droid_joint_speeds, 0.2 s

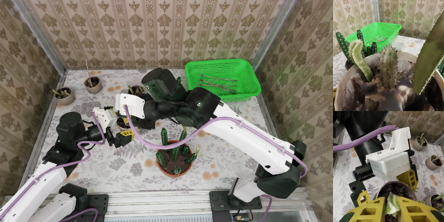R joints 57 91 102 -48 -16 -33, 201 89 352, 19 79 -59, 96 -1 29, 10. L joints -18 48 29 6 42 10, 237 107 253, 47 -86 -17, -88 -48 -1, 83. Camera -91 -12 840, 54 -3 -84, -3 -100 2

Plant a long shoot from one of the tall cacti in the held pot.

[0.01, 0.02, -0.03, 0.02, 0.01, 0.00, 0.93, 0.00, 0.00, 0.00, 0.00, 0.00, 0.00, 0.22]
